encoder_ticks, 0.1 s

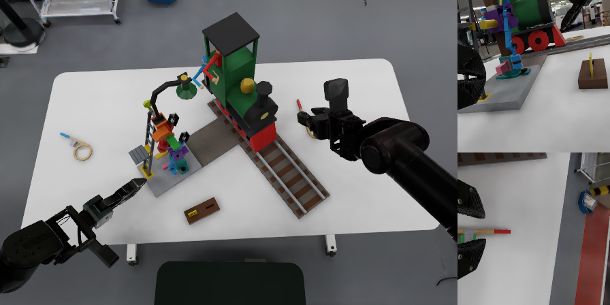R joints -51 -48 63 -84 -76 31 -20, 626 -244 64, 69 16 -70, 24 -97 1, 29. L joints -42 78 -94 -105 -46 8 27, 409 241 62, 70 -62 -37, -12 40 -91, 0. Camera 161 -12 856, 39 1 -92, 0 -100 -1
1473,1498,2761,1096,1180,2400,1820,29,1572,2939,976,849,1530,2137,2351,0

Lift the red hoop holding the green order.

1475,1518,2764,1122,1190,2388,1818,30,1572,2939,976,849,1530,2137,2351,0
